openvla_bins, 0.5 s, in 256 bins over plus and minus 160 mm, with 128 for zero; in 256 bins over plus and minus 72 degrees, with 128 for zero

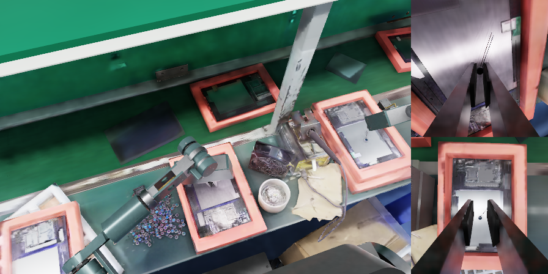R 523 -49 984, -13 12 98, 95 -28 16, 17. L 22 140 981, 22 42 88, 97 -15 -18, 8. Camera 950, 0 -50 -86

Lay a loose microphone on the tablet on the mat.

128 128 128 128 128 128 54 130 126 126 128 129 128 72
